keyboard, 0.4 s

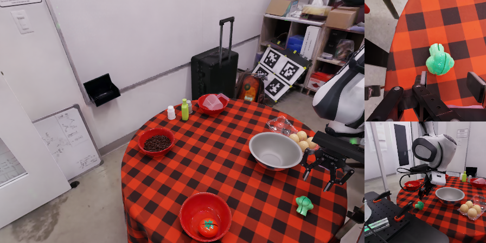R 394 607 424, -31 90 -31, -71 0 71, 53. Camera 709, -3 62 79, 100 5 0

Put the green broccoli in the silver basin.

> a5 f21 s6 q2 z18
